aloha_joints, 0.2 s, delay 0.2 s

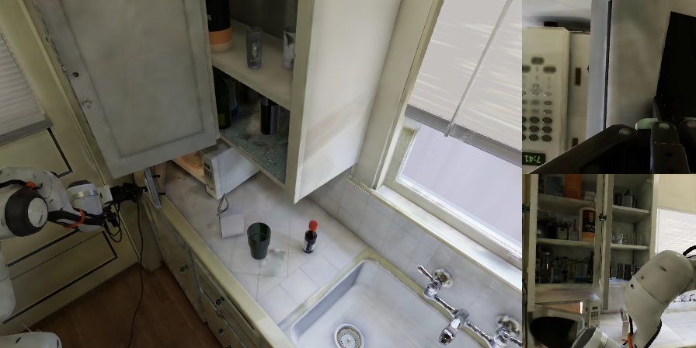R joints 42 33 -6 -108 -104 129 139, 673 308 121, 89 -29 -34, 30 95 -2, 0. Camera 107 -622 1098, 63 39 -68, 53 -85 0
[0.725, 0.578, -0.097, -1.888, -1.822, 2.250, 2.427, 0.00]

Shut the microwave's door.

[0.656, 0.628, -0.129, -1.833, -1.893, 2.221, 2.491, 0.00]
